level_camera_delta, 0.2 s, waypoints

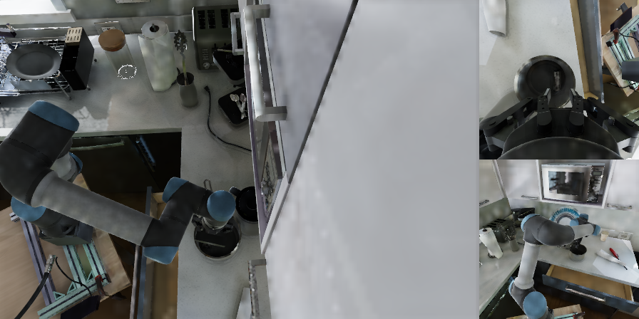R -101 1072 282, -20 98 4, -97 -20 17, 42. Camera 1238, 0 89 46, 100 0 0

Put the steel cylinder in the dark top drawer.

R500505500500500501501
